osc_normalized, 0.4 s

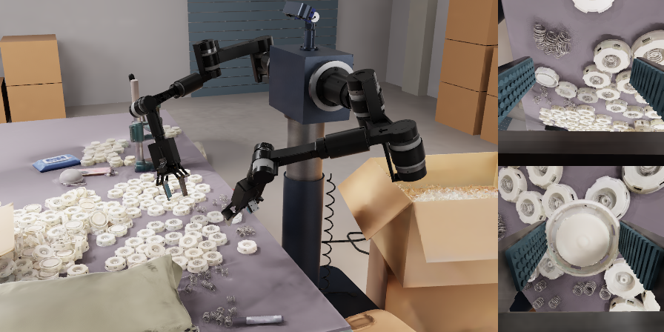R 486 -34 106, -17 39 -90, 68 -62 -40, 60. L 340 214 106, 3 -56 -83, 93 33 -19, 82. Camera 868 1736 873, -33 -88 -34, -94 35 0

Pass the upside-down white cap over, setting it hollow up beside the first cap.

[-0.068, 0.091, 0.099, 0.110, 0.116, -0.161, -0.15, 0.044, -0.057, 0.084, -0.249, -0.010, 0.021, -1.00]
